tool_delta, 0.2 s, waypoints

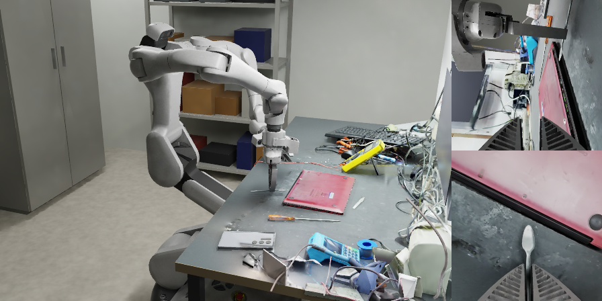R 181 781 1713, 0 100 -1, 8 -1 -100, 5. L 270 720 1889, 33 11 -94, -15 99 6, 21. Base. Camera 810, 0 34 94, 100 0 0

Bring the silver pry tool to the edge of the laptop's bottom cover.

R505500500500500500495 L500500500500500500501 B500500500
